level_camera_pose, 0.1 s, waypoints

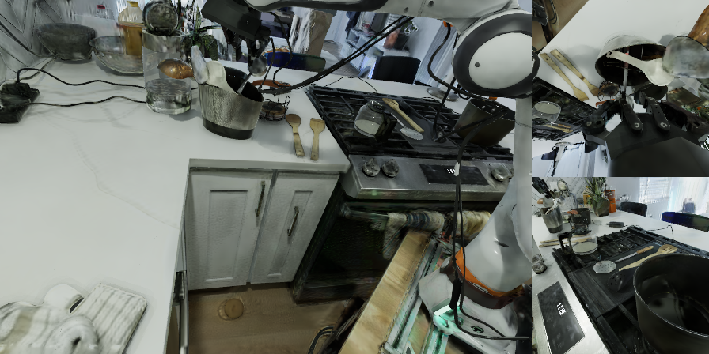R -27 216 789, 4 91 41, -91 -13 40, 32. Camera 447, 10 63 77, 99 -16 0
R493554447504591541409487540032

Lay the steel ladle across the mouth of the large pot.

R493559447504591541409486540032
